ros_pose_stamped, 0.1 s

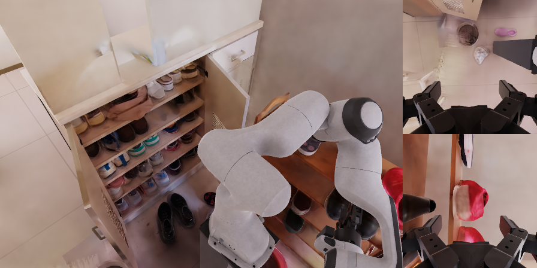R -237 -651 39, 40 -92 1, 0 1 100, 85. L 337 305 314, 1 -1 -100, -100 2 -1, 85. Camera -192 0 862, 49 -45 -75, -68 -74 0
right_pose: {position: {x: -0.2367, y: -0.6511, z: 0.0386}, orientation: {x: 0.690, y: 0.145, z: 0.144, w: 0.695}}
right_gripper: {position: 0.0848}
left_pose: {position: {x: 0.3368, y: 0.3051, z: 0.3136}, orientation: {x: 0.702, y: -0.713, z: 0.004, w: 0.000}}
left_gripper: {position: 0.0849}

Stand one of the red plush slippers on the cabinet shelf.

right_pose: {position: {x: -0.2216, y: -0.6842, z: 0.0345}, orientation: {x: 0.691, y: 0.148, z: 0.149, w: 0.692}}
right_gripper: {position: 0.0850}
